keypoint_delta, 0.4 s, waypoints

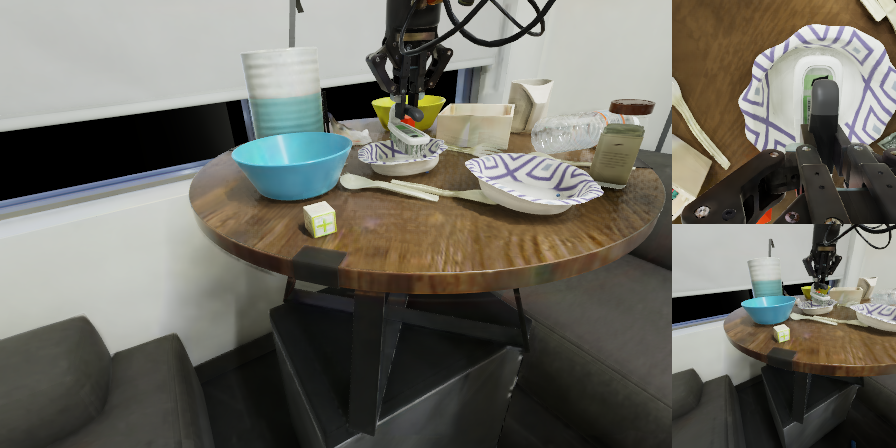R 107 92 550, -2 100 9, -96 1 -29, 17. Camera 187, -3 47 88, 100 6 0

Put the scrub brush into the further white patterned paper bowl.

R493517498488501498509500505
